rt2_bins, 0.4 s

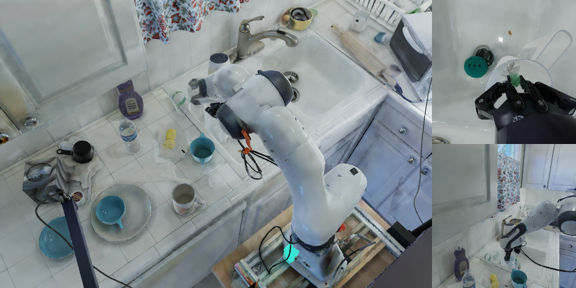R 648 -133 153, 0 0 -100, -12 99 0, 29. Camera -115 473 1461, 42 -33 -85, -61 -79 0

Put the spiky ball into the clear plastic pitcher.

0 128 128 128 128 128 128 254
